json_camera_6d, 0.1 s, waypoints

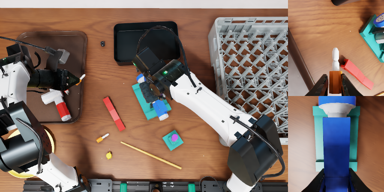R 35 -17 816, -10 11 99, 91 -39 13, 23. L -240 -55 841, 62 -1 79, 78 14 -61, 13. Camera 898, 0 -34 -94
{"right": {"position": [0.035, -0.017, 0.816], "rotation": [-0.402, -0.914, 0.058, 0.910, -0.392, 0.133], "gripper": 0.023}, "left": {"position": [-0.240, -0.055, 0.841], "rotation": [0.108, -0.990, -0.094, 0.779, 0.143, -0.610], "gripper": 0.013}}

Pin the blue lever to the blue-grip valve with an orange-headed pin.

{"right": {"position": [0.035, -0.017, 0.817], "rotation": [-0.402, -0.914, 0.056, 0.910, -0.392, 0.135], "gripper": 0.012}, "left": {"position": [-0.197, -0.055, 0.831], "rotation": [0.194, -0.968, -0.161, 0.666, 0.250, -0.703], "gripper": 0.000}}
